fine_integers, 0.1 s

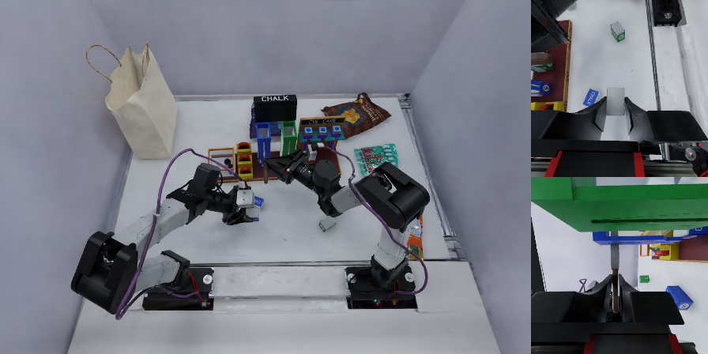R 328 28 173, 66 75 0, -1 1 -100, 12. L 179 87 111, 0 -87 -49, -100 1 -2, 32. Camera -171 40 954, 49 0 -87, -1 -100 0
32792,2802,17305,-14934,5666,-5527,1192,17868,8693,11119,15612,-15896,9374,3151

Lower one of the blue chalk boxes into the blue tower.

32796,2806,17318,-14922,5661,-5530,0,18825,11668,12402,19281,-13847,8691,1810
